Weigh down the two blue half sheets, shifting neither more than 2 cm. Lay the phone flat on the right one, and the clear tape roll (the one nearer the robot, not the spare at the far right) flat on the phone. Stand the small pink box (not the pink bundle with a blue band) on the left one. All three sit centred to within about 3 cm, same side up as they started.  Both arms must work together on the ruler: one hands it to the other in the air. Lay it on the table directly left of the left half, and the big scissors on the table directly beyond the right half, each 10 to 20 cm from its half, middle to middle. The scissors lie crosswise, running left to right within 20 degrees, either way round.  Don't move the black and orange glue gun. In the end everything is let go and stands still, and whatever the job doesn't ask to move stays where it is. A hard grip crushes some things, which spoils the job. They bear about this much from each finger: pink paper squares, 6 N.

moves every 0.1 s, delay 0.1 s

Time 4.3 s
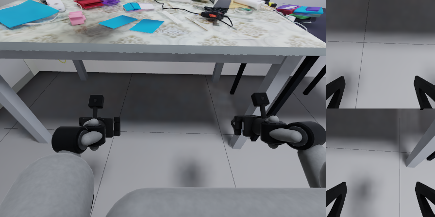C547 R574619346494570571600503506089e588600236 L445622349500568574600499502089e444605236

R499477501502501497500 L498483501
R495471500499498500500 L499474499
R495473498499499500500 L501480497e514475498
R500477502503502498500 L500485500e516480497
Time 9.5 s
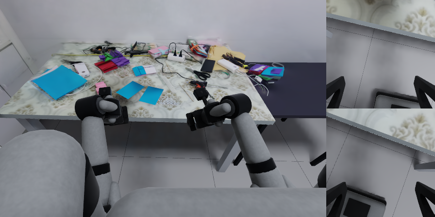C546 R538630359482585550594500533089e572605266 L450630360489584553598500520089e467608264

hold
B505501500
B510502500
B515503500
B518504500
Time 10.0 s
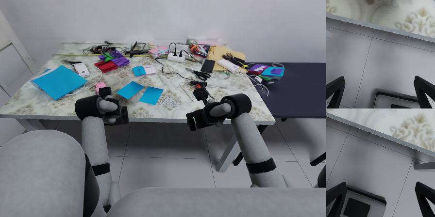C546 R538631360482585550594500533089e572605267 L450630361489584553598500520089e466608265

B519505500
B519505500
B519505500
B518505500
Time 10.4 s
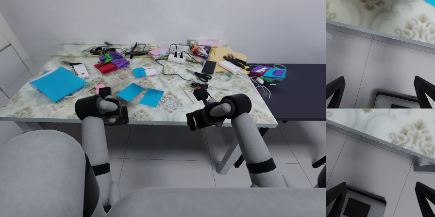C546 R536630359482585550594500534089e571605267 L448630359489584553598500521089e465608264

B518505500
B518505500
B519505500
B519505500
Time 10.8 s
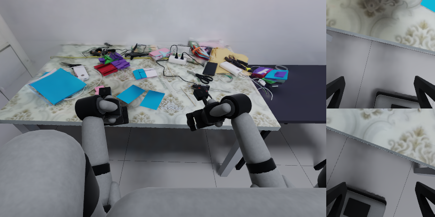C545 R537633361482585550594500533089e571607268 L449632362489584553598500520089e466610266

B519506500
B519506500
B518506500
B518505500
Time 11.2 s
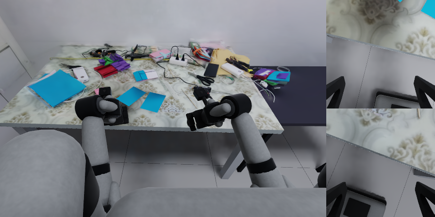C545 R537629361482585550594500534089e572604269 L449629362489584553598500521089e466607266

B518505500
B519505500
B519505500
B519505500
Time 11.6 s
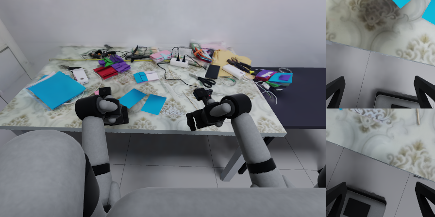C545 R536630359482585550594500534089e571605267 L448629359489584553598500521089e465608263

B519505500
B519505500
B519505500
B519505500
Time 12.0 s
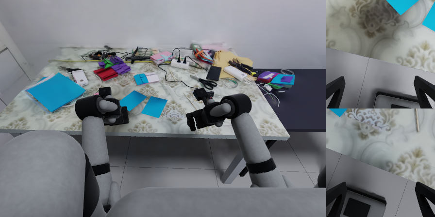C546 R535634354482585550594500533089e569609262 L446633356489584553598500520089e463612260

B518505500
B518505500
B518505500
B518505500
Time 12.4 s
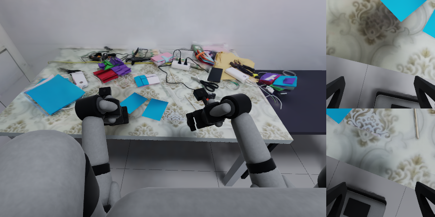C546 R541633357482585550594500533089e575608265 L452632358489584553598500521089e469611263

B519505500
B519505500
B519505500
B519506500
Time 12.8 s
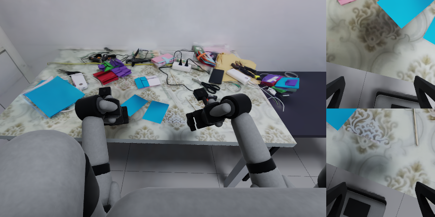C546 R534630361482585550594500534089e569604269 L446629361489584553598500521089e463607266

B519506500
B519506500
B518505500
B518505500
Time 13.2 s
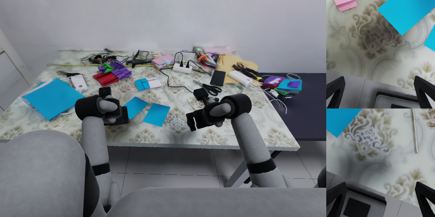C546 R535630358482585550594500534089e570604266 L447629359489584553598500521089e464607263

B518505500
B519505500
B519505500
B519505500
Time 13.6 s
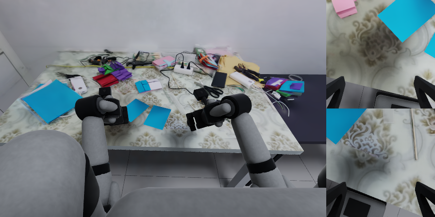C546 R536631360482585550594500534089e572605268 L448630360489584553598500522089e466608265

B519505500
B518505500
B518505500
B518505500
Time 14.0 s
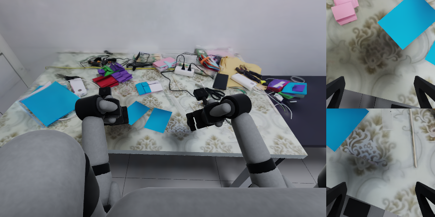C545 R538629359482585550594500534089e573604267 L450629360489584553598500521089e467607264

B519505500
B519505500
B519505500
B519505500
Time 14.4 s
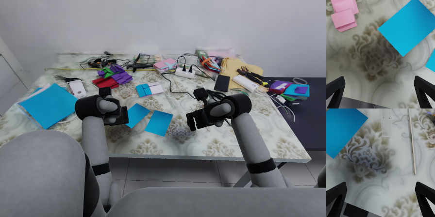C546 R535632361482585550594500534089e569607269 L446632362489584553598500521089e464610266

B518505500
B518505500
B518506500
B519506500
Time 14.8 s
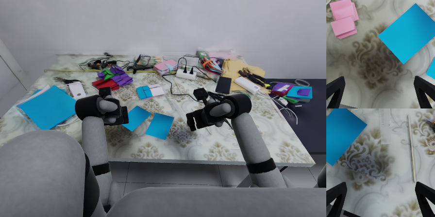C545 R537630363482585550594500534089e572604271 L449629364489584553598500521089e466607268

B519505500
B519505500
B519505500
B519505500
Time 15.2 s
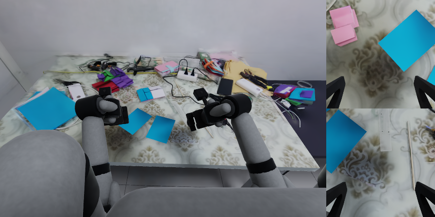C546 R536629362481585550594500535089e572603270 L448628362489584553598500522089e466607266

B519505500
B518505500
B518505500
B518505500
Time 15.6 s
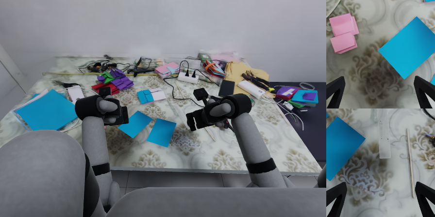C545 R535628361482585550594500533089e568603269 L446628363489584553598500520089e463606267

B519505500
B514504500
B509503500
hold
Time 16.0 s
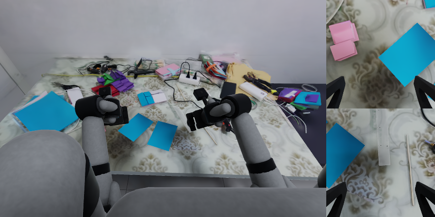C546 R539633353483585550595500533089e572607260 L450632355490584553598500520089e467611258

hold
hold
hold
R499504505500499500461 L492502503499497500490
R498509510500499500461 L484505507498495500490
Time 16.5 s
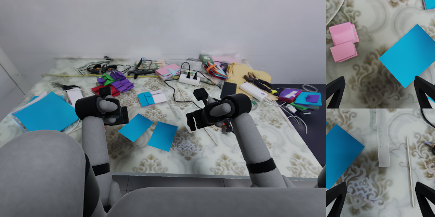C546 R538634354482585550594501533064e573607261 L449634355489585551598499521081e467610260

R497516516501498500476 L473507511498491500495
R498519518 L468507514498490500500
R500521518501498499500e499495508 L467508516498490499500
R500511512e496499504 L480502511500494500500e507493516
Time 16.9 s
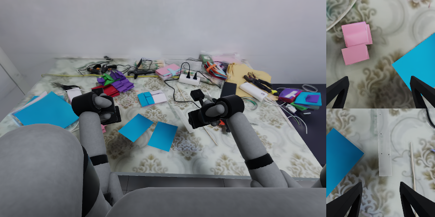C546 R538641360481584550594500535048e574605264 L437638359482587545594501534079e467607267

R497512509 L481503511500494500500e509492517
R494515513501498501500 L480507515499493497500
R497519513 L474509515499492498500
R499511509 L480502512501494500500
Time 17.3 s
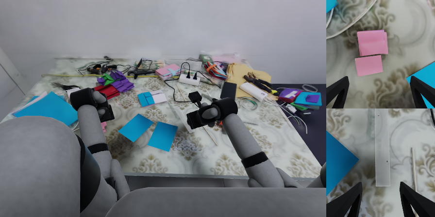C546 R537647364480584551593501537048e573605265 L429642363480589541591501542079e468604272

R500509506 L490505510501497499500
R497510504 L492510509e506493511
R498511503 L492511508e507493510
R498509502 L496507508501499499500
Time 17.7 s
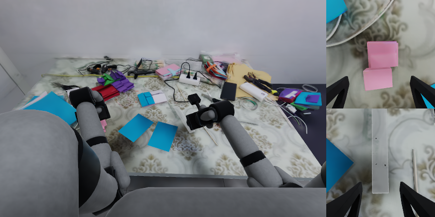C546 R537651365480584551593500537048e573604266 L425646365478589540589502545079e469601277

R499507502 L497504508
R499505502 L494503505
R498504502 L495504504
R498504502 L495504504
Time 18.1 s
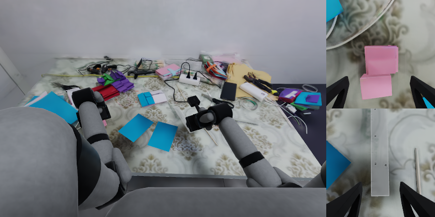C546 R537654366480584551593500536048e573604266 L425649368480589540589500545079e469600279

R498505501 L496504504
R499505501e496502498 L496503504
R499503500 L496501502e504497504
R497502499 L496499502e504497503
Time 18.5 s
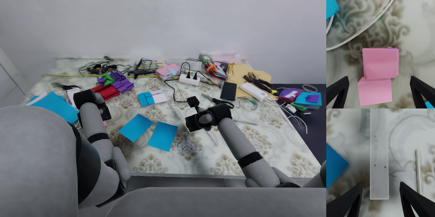C546 R536655367480583551593500537048e572604267 L424651368479589540589501545079e470599280

R500502499 L499498503
L501497504
L500498502
L500498502
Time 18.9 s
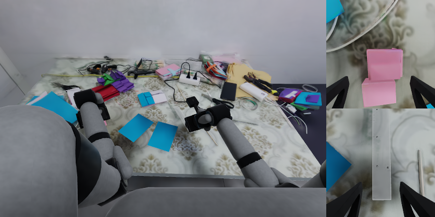C546 R536655366480584551593500537048e572604266 L424651368478589540589501545079e470599280

L500498502
L499499501
hold
hold
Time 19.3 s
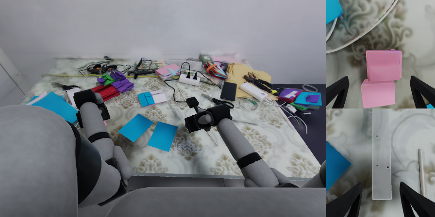C546 R536656366480584551593500537048e572604266 L424650369479589541589501545079e470599280

hold
R500502500501499500500 L500502501
R500504500 L500504503500499500500
R501506499 L500506503
R501504499 L500504503
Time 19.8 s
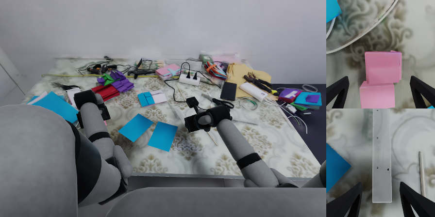C546 R536657367479583552593500537048e572605266 L424652370479589541589499546079e470598281

R501503499 L498503502
R500504500 L497504502
R501506499 L497505502
R501504499 L497504501
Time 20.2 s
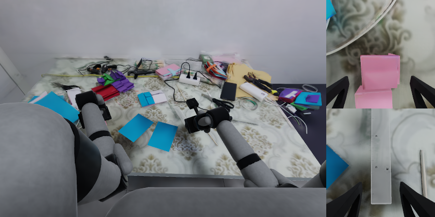C546 R536658367479583552593500537048e572605266 L424654371480589541589499546079e470597282

R500503499 L497503501
R499504500 L496504501
R500505499 L495505502
R500503499 L495504501e503495505
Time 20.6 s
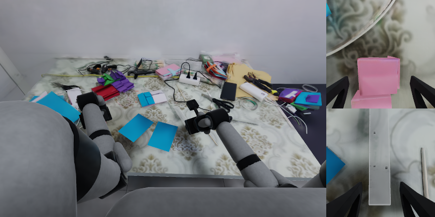C546 R537660367479583552593500537048e572605266 L424657373480589541589499546079e470596283

R499503500 L496503500e503496504
R499505500 L499504502
R499505500 L501506503
R498501501 L500504502
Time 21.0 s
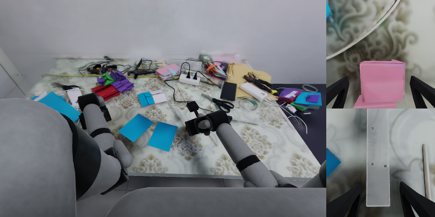C546 R537663367480583552593500537048e571605266 L423659373479589541589500546079e470595285

R498502500
R498504500 L498498500
R500500500 L500500500
R500500500
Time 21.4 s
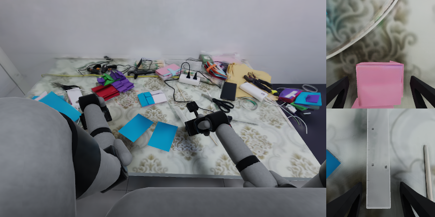C546 R537663367479583552593500537048e571605266 L423659373479589541589500546079e470594285

hold
hold
hold
R500499500500500500466 L500499500500500500472
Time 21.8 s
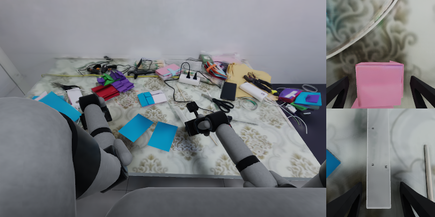C546 R537663367479583552593500537042e571605266 L423659373479589541589500546072e470594285

R500499500500501500466 L500499500500500500472
R500499500500501500480 L500499500500500500486
R500499500500500500486
R500499500500500500486
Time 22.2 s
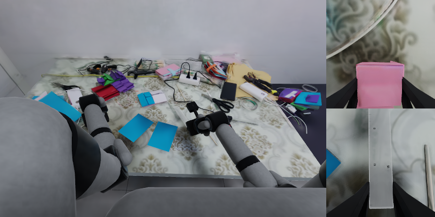C546 R537663367479583552593500537029e571605266 L423659373479589541589500546050e470594285

R501499500500500500486
L500499500500500500494
L500499500500500500494
hold
hold
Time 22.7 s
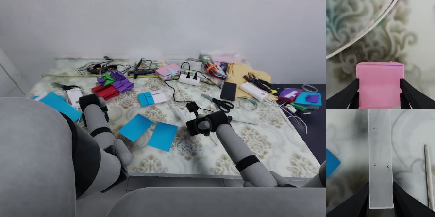C546 R537663367479583552593500537029e571605266 L423659373479589541589500546045e470594285

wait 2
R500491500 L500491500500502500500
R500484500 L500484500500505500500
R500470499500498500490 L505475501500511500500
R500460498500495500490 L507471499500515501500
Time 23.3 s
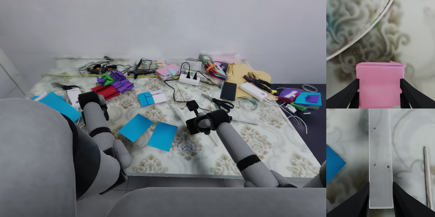C546 R537655366477583550592501539020e575603266 L426651375484588544593499536045e467596282

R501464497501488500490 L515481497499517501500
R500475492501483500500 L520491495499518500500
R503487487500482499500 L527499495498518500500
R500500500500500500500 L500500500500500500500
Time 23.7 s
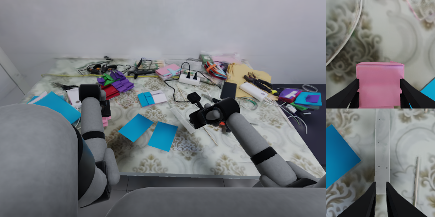C546 R537647363468583546583501555013e582600267 L434647375493588546599500515045e462599278

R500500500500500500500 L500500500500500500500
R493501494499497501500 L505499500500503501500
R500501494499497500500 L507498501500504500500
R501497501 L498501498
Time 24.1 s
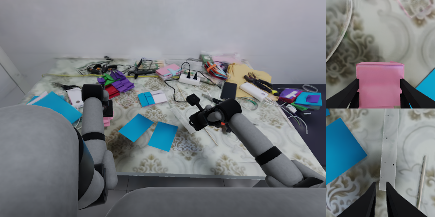C546 R536648362468583545583502556013e584599267 L435647376493588547599500514045e461599277

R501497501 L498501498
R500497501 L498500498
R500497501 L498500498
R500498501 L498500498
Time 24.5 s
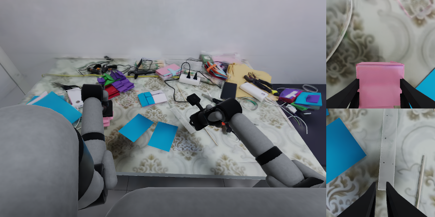C546 R536647362467583545583502556013e584599267 L434647375493588547599500514045e460599277

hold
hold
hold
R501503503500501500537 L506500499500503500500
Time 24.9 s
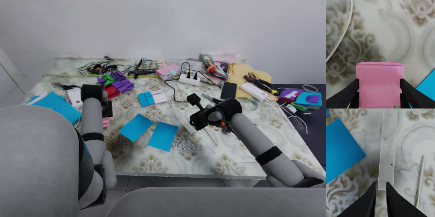C546 R536647363467583545583502556020e584599267 L434647375494588547599500513045e459599276

R502507505501503499537 L511500500500506500500
R503516508501506498522 L523501499500513500500
R502521510501507499500 L531500500500518500500
R501520504499504499500 L532500499500519500500
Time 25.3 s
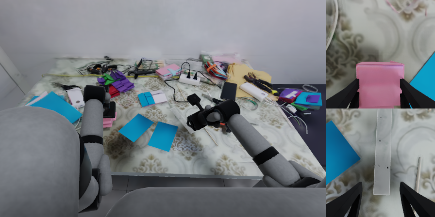C546 R536652366470582548586501552049e582600268 L443647375501588547600500497045e456599274

R501513500 L530500499500519500500
R499505500 L531499501501520500500
R500503500 L532499501501520500500
R500503500 L531497502502519501500
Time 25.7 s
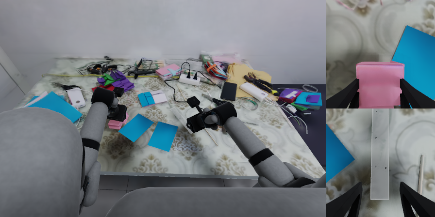C546 R537654366471583548586501551049e580600268 L456650373514589543596499470045e449598272

R500503500 L532495503502519500500
R501502500 L532499503501519500500
L527502503501517500500
L518502502501512500500
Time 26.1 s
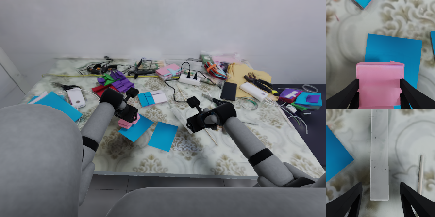C546 R537655366472583548586501550049e580601268 L470649373526588539584499446045e445595273

L508508501500506501500
L504512501501504501500
L504513501
L505510501
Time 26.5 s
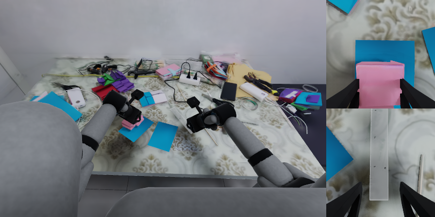C546 R537655366472583548587500550049e580601268 L471653374528588538581500441045e445593274

L506510500500502500500
L506507500
L504506501
L503506502
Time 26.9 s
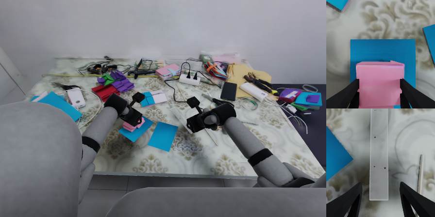C546 R537655366472583548586500550049e580601268 L472656373528588537580500440045e446594274

L503508501
L503506501
L503503501
L503500502
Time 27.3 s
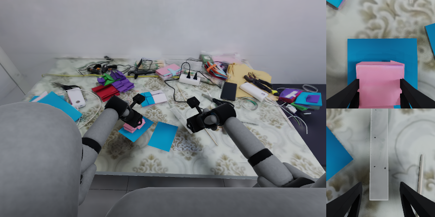C546 R537655366472583548586500550049e580601268 L472658373529588537580499440045e446594274

L502500502
L502500502
L502500501
hold
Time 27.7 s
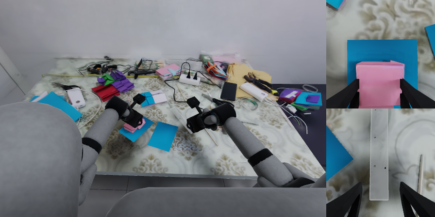C546 R537655366472583548586500550049e580601268 L472658373529588538580500440045e446594274

hold
hold
hold
R499502500 L500499500500500500529
R498505500 L500499500500500500529
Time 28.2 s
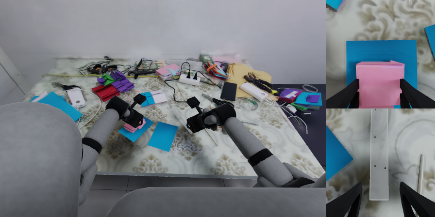C546 R537656366472583548587500550049e579601268 L473658374529588538580500440065e447594274

R498505499500501501500 L500499500500500500517
R498505499
R499505500
R500504501
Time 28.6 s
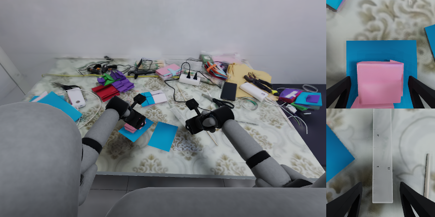C546 R536658366471583548587501550049e578601267 L473658374529588538580500440073e447594274

R500504502
R500505502
R500504501
R499504501
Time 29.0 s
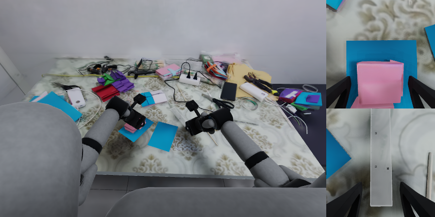C546 R536661366472583548587501549049e578602267 L473658374529588538580500440073e447594274

R498505501
R499504500
R499504500
R499505500
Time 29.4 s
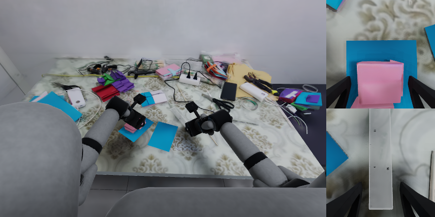C546 R536663367472583549587500549049e577602268 L473658374529588538580500440073e447594274

R499505500
R499503499
R500500500500500500500 L500500500
R500500500
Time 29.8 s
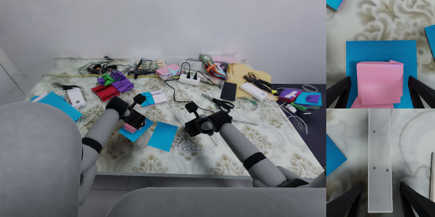C546 R536663367472582550587500549049e577602268 L473658374529588538580500440073e447594274

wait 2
R500500500500500500466
R500500499500500500466
R500500499499500500480
R500500499499500500486
